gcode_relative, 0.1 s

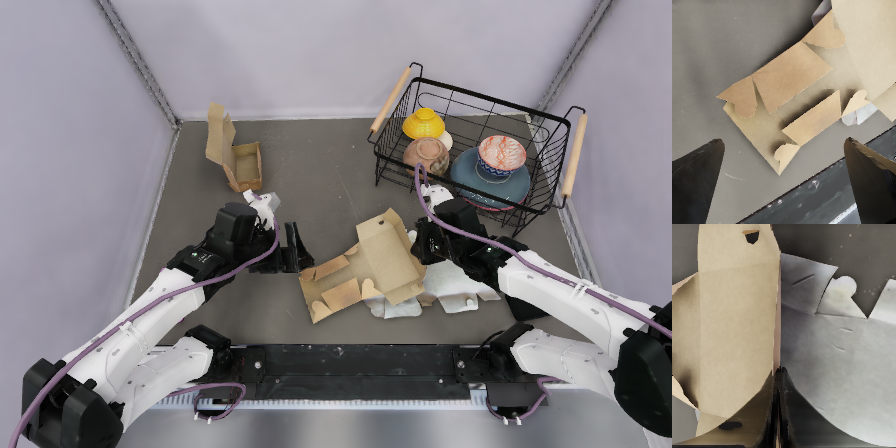R 243 -133 98, 59 40 -71, 32 -92 -25, 2. L 202 139 131, 48 -54 -70, -21 -84 50, 90. Camera -109 19 850, 48 3 -87, 0 -100 -4

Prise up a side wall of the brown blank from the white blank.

T1 G91 G1 X5.1 Y9.0 Z0.0 A-0.1 B0.2 C1.4 S0.0
T2 G91 G1 X0.0 Y0.0 Z0.0 A0.0 B0.0 C0.0 S90.7
